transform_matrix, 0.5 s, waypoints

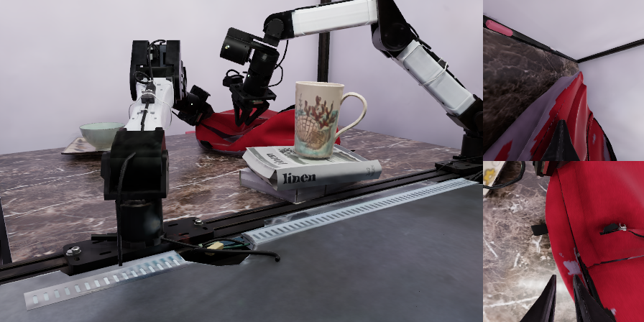R 365 13 97, 47 6 -88, 11 -99 -1, 25. L 584 -10 89, 36 -86 -36, -20 -45 87, 0. Camera -552 563 269, 83 -49 -25, -51 -86 -1
right matrix: 0.878 0.107 0.466 0.365 0.090 -0.994 0.057 0.013 0.469 -0.008 -0.883 0.097; gripper: 0.025
left matrix: 0.909 -0.205 0.364 0.584 0.242 -0.452 -0.859 -0.010 0.340 0.868 -0.361 0.089; gripper: 0.000

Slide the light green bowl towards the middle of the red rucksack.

right matrix: 0.864 0.097 0.494 0.367 0.081 -0.995 0.053 0.016 0.497 -0.006 -0.868 0.097; gripper: 0.026
left matrix: 0.918 -0.206 0.338 0.578 0.220 -0.444 -0.868 -0.014 0.329 0.872 -0.362 0.087
